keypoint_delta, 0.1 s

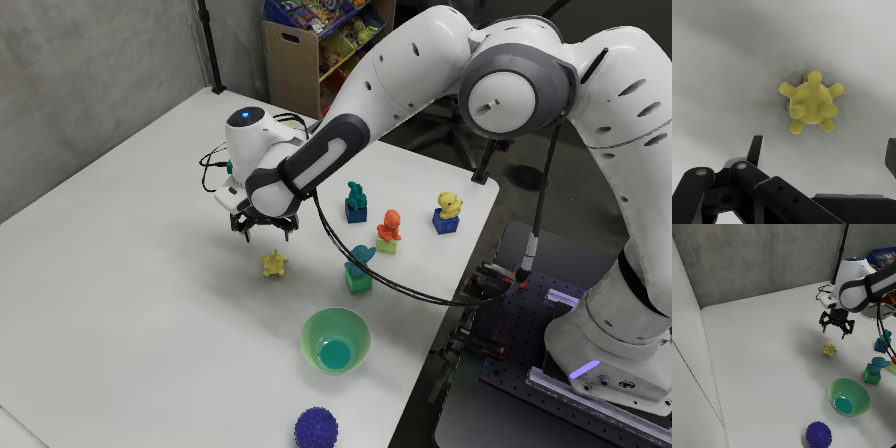R -161 755 621, 0 100 0, 100 0 3, 88. Camera 892, 0 75 66, 100 0 0

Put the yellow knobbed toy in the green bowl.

R500502500506501500497500500
